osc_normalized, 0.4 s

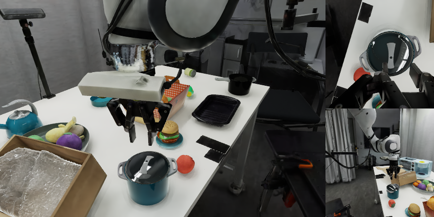R 583 26 172, 0 0 -100, 99 -13 0, 40. Camera 482 397 459, 12 -87 -48, -99 -13 -2

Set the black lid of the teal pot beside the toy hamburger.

[-0.019, -0.021, -0.202, 0.001, -0.004, -0.025, 0.09]
